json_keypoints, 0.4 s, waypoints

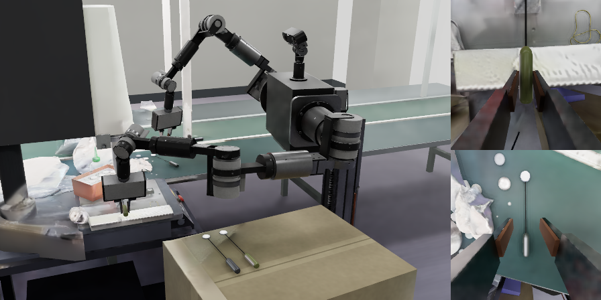R 585 -422 112, 12 -23 -97, -89 -46 0, 35. L 779 237 89, 4 -42 -91, -100 -9 0, 17. Base. Camera 733 1792 865, -19 -92 -34, -98 20 0
{"right": {"points": [570.2, -394.0, 227.6, 609.0, -409.0, 111.7, 560.0, -434.7, 111.8]}, "left": {"points": [774.3, 287.5, 197.7, 760.2, 235.1, 89.1, 797.2, 238.3, 89.1]}, "base": [0.0, 0.0, 0.000]}

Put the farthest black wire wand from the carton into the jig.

{"right": {"points": [570.3, -394.9, 228.5, 609.4, -408.7, 112.5, 559.9, -434.6, 112.3]}, "left": {"points": [774.7, 289.5, 187.7, 769.2, 237.8, 79.1, 789.1, 239.6, 79.1]}}
